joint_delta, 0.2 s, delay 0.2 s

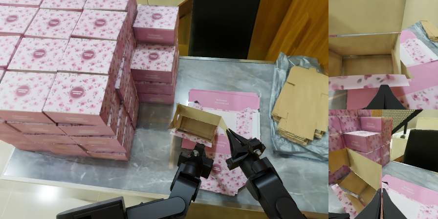R joints 1 31 31 -104 -25 -2 2, 408 -119 194, 85 52 -9, 52 -85 1, 2. L joints 14 -8 -71 86 25 51 -8, 393 -49 98, 91 -27 -33, -28 -96 0, 0. Camera 132 -3 834, 46 12 -88, 14 -99 -6

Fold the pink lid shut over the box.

R500500500500500500500498 L510509499496497507484500
